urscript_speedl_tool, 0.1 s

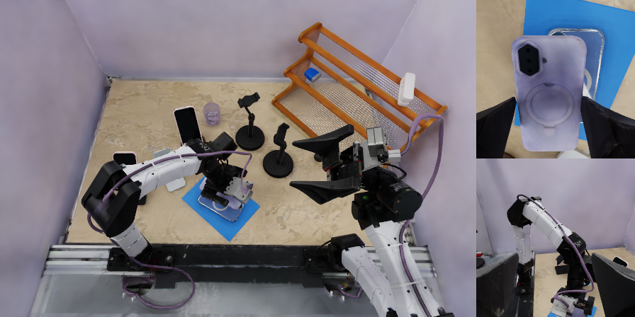R 128 517 272, -91 -39 13, 14 2 99, 89. L -37 886 362, 40 91 -15, -50 8 -86, 75. Camera 957, 1 88 48, 100 -1 0

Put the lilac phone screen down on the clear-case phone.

speedl(in_tool([0.000, 0.000, 0.000, 0.00, 0.00, 0.00]), a=5) # right
rq_move(0) # right
speedl(in_tool([0.002, -0.004, -0.002, 0.00, 0.00, 0.00]), a=5) # left
rq_move(76) # left
